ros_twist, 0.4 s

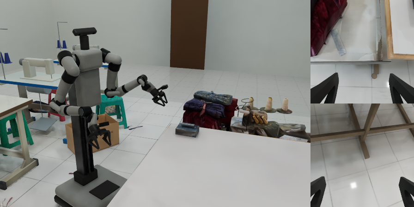R 486 -280 150, 76 -10 -64, 3 -98 18, 89. L 462 345 223, 67 25 -70, 33 -94 -1, 61. Base. Camera 1588 -1210 922, -58 74 -34, 79 62 0

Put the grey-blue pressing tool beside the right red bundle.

right_twist: {linear: {x: 0.000, y: 0.000, z: 0.000}, angular: {x: 0.00, y: 0.00, z: 0.00}}
right_gripper: {position: 0.089}
left_twist: {linear: {x: 0.000, y: 0.000, z: 0.000}, angular: {x: 0.00, y: 0.00, z: 0.00}}
left_gripper: {position: 0.061}
cmd_vel: {linear: {x: 0.049, y: 0.000}, angular: {z: -0.053}}
